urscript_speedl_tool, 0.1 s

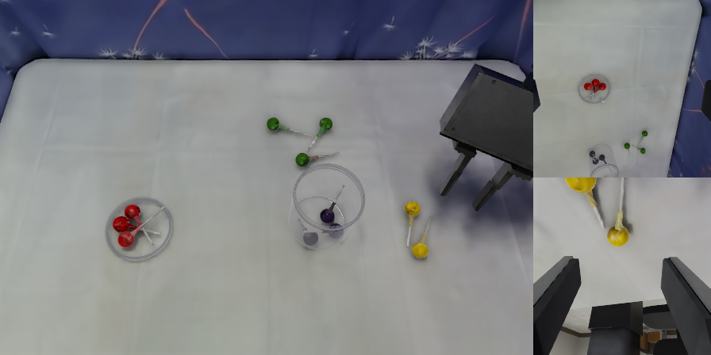R 287 493 226, -26 86 -45, 91 7 -41, 40. L -361 185 166, 1 96 28, -3 -28 96, 80. Camera 601, 3 89 45, 100 -3 0

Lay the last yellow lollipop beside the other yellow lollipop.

speedl(in_tool([0.036, -0.001, -0.133, -0.05, 0.35, 0.00]), a=5) # right
rq_move(129) # right
speedl(in_tool([0.000, 0.000, 0.000, 0.00, 0.00, 0.00]), a=5) # left
rq_move(0) # left
